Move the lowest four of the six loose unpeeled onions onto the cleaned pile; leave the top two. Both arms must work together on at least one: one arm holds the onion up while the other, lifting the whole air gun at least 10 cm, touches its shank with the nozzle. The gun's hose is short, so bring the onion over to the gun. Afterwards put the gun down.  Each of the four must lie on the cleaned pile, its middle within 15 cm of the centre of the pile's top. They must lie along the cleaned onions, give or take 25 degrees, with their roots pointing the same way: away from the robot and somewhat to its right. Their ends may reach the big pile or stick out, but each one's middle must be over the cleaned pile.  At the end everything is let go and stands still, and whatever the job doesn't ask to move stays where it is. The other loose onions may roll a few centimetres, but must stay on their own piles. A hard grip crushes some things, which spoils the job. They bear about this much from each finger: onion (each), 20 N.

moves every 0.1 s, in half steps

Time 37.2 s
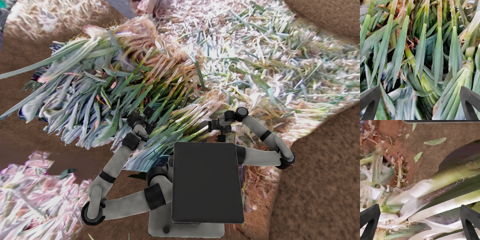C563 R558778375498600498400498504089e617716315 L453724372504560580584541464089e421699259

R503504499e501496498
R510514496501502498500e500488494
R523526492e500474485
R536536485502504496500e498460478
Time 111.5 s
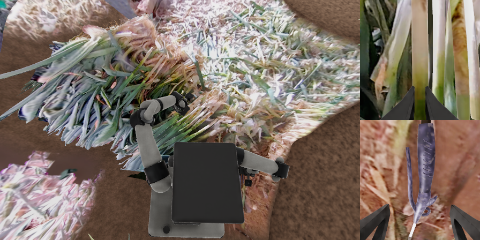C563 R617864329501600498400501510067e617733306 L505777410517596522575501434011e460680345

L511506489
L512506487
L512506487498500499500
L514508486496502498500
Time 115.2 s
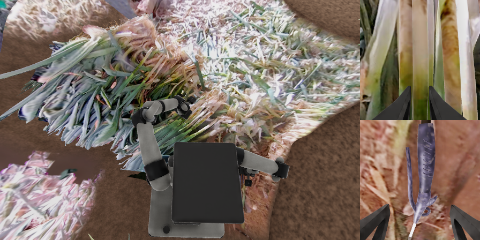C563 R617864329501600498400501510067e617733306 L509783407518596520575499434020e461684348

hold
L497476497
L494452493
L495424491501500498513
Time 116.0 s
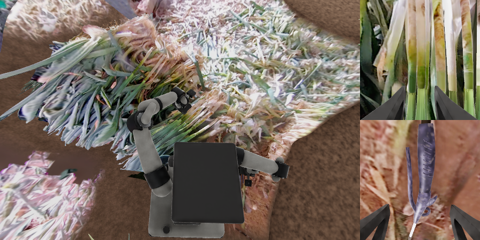C563 R617864329501600498400501510067e617733306 L506760405517596520575501434032e459673338

L501474498
L502502494
L503502493
L505502493
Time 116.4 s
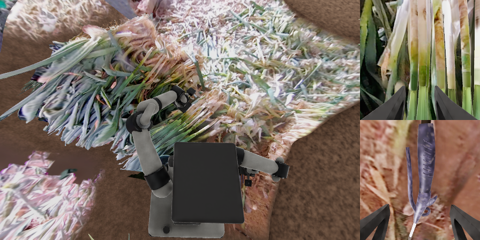C563 R617864329501600498400501510067e617733306 L507758405518596521575501434032e459672336

L504502495
hold
hold
hold
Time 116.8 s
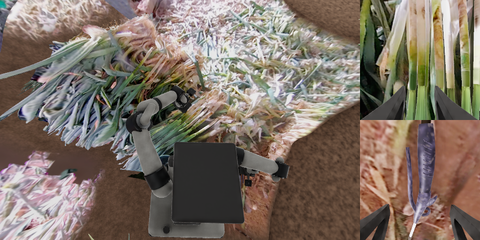C563 R617864329501600498400501510067e617733306 L507759405518596520575500434032e459672336

hold
hold
hold
hold
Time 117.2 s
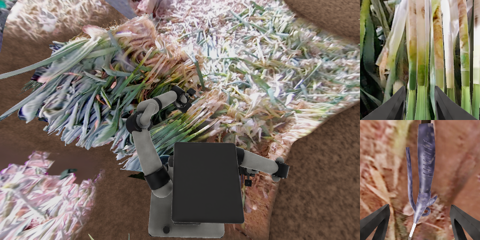C563 R617864329501600498400501510067e617733306 L507759405518596520575500434032e459672336

hold
hold
hold
hold
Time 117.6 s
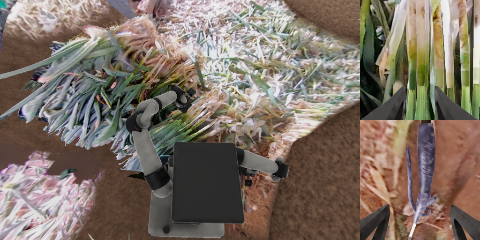C563 R617864329501600498400501510067e617733306 L507759405518596520575500434032e459672336

done
